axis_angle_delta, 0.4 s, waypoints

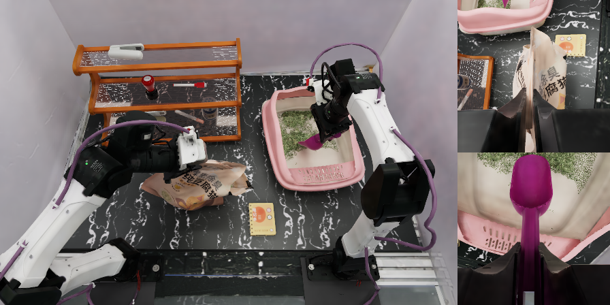R 336 -269 178, 25 10 -96, 40 -92 1, 20. L 182 87 294, 25 -83 -50, -96 -14 -26, 6. Camera -166 10 934, 51 1 -86, 0 -100 -1

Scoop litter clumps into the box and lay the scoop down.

right position: -0.2 0.6 1.7; rotation: -0.37 0.92 -0.08 11.8; gripper: 0.0
left position: -0.3 -0.1 0.4; rotation: -0.98 -0.06 -0.20 1.2; gripper: 0.0
